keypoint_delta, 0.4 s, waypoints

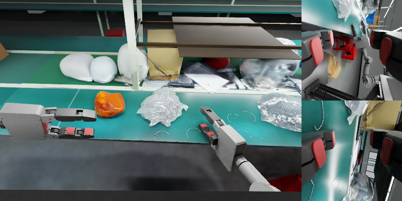R 303 670 499, -18 30 94, -11 -95 28, 106. L -258 533 359, 93 33 19, 33 -94 1, 106. Base. Head 0 46. Camera 741, 0 72 69, 100 0 0

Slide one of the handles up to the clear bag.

R496500498499496501499505498 L499502499500497501502498502 B500500500 E500499
